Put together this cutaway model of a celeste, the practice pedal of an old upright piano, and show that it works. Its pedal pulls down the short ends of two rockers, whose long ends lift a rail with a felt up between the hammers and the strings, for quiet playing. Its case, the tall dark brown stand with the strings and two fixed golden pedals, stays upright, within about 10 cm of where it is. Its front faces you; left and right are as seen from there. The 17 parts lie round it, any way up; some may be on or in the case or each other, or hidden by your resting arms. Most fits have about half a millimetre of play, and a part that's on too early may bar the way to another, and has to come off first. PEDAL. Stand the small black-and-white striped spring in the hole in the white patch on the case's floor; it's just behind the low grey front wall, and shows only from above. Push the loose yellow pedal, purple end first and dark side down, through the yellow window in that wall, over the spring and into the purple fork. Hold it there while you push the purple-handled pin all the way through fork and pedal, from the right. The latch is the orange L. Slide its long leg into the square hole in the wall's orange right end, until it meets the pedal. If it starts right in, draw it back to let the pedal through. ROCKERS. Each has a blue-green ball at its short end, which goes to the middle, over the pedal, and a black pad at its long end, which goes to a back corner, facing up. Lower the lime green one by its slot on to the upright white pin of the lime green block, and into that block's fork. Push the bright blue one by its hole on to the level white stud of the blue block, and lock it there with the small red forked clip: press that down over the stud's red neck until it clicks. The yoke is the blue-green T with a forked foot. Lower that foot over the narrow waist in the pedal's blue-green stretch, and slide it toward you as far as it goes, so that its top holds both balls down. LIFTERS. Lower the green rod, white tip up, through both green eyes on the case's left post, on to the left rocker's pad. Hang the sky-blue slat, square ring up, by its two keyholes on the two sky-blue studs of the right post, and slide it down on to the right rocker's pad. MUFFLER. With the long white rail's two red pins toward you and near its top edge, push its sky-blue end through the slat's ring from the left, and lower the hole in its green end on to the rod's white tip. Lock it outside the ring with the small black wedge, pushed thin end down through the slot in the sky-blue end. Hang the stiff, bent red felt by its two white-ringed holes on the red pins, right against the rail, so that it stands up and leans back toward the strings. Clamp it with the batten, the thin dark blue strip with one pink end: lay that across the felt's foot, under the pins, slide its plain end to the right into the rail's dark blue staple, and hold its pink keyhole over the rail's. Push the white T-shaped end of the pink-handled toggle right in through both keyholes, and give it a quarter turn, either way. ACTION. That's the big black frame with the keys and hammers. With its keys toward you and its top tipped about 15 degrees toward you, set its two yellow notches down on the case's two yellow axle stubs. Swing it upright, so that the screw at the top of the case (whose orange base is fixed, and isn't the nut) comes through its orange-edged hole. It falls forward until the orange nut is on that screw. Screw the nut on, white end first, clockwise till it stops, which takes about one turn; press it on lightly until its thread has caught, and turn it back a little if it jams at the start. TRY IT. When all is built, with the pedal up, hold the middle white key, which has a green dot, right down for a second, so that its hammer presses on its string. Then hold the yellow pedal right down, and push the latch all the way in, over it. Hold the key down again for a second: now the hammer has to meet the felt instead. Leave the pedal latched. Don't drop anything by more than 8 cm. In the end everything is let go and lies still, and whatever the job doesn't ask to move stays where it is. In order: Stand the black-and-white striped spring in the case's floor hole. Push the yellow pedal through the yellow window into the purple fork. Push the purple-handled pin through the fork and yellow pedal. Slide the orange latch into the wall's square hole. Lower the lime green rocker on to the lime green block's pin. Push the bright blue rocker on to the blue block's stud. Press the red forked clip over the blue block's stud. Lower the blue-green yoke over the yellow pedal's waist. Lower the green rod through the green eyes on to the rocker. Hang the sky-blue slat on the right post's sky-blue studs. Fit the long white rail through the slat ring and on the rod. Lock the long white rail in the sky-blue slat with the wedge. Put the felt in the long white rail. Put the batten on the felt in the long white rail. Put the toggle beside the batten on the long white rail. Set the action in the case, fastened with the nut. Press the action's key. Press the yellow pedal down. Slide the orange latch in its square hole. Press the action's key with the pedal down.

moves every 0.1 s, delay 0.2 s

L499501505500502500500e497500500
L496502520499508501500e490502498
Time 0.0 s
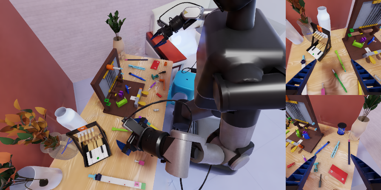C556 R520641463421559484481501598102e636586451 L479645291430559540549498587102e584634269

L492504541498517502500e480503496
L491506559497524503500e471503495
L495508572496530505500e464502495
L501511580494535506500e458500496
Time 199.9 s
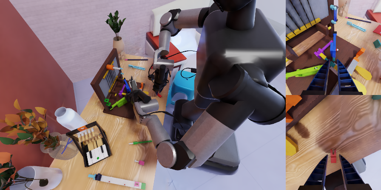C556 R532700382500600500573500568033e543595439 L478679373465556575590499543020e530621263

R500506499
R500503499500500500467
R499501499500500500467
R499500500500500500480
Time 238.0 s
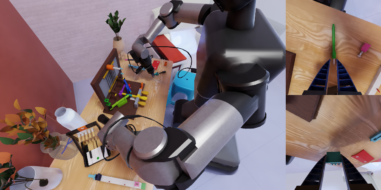C556 R523691428532594513467498594041e541584443 L487691289523597503511501401017e511581255

R495490496499501505490
R495490496499500505490
R495489496499501506490
R494487494499501507490
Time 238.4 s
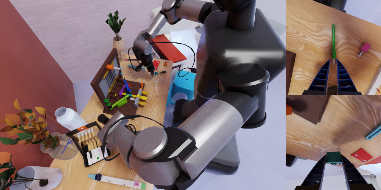C556 R521687426524596512469496595041e544578447 L487691289523597503511501401017e511581255

R494487495499501507490
R494487494499501506490
R495490496500501505490
R495490495499501505490
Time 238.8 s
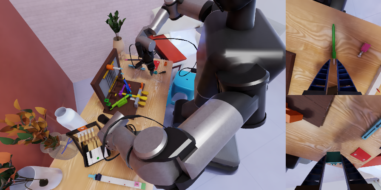C556 R519682424517598510471495596041e546574450 L487691289523597503511501401017e511581255

R495489494499501506490
R493488494499502507490
R494487493499501507490
R494487494499501507490
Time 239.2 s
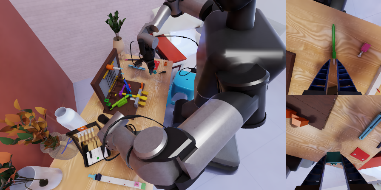C556 R517677422509599509475493597041e548570452 L487691289523597503511501401017e511581255

R495489494499501505490
R495490495499501505490
R494489494499501506490
R494487493499501506490
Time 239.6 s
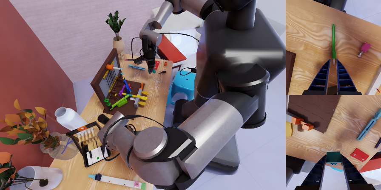C556 R515672420501600508478492597041e551567454 L487691289523597503511501401017e511581255

R493487493499501506490
R493487493499501507490
R494489494499501506490
R495489493499501505490
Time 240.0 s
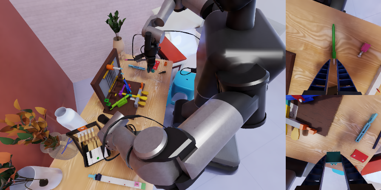C556 R512667418492599507481491598041e553564456 L487691289523597503511501401017e511581255

R493488493499502506490
R493488492499502506490
R494488492499501506490
R494488492499501505490
